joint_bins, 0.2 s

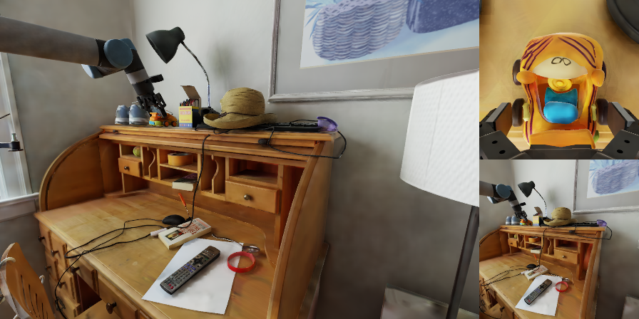R joints -189 -78 75 -115 -86 -8, 697 42 471, 46 -1 -89, 0 -100 1, 83. Camera 124 -753 444, 83 52 -18, 53 -85 1

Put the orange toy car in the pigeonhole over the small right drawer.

126 119 151 92 132 129 248
